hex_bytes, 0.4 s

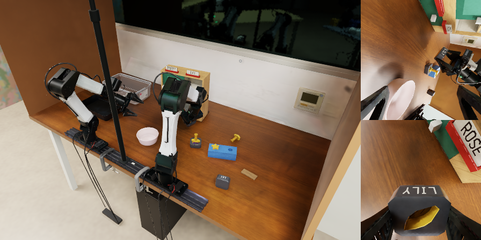R 47 821 1170, -14 86 48, 84 -16 53, 60. L -240 771 1218, 87 49 0, 49 -87 9, 87. Camera 901, 0 57 82, 100 1 0

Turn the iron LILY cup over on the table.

59E9237DE948598580C968CC7E8723A1B930AB20E8
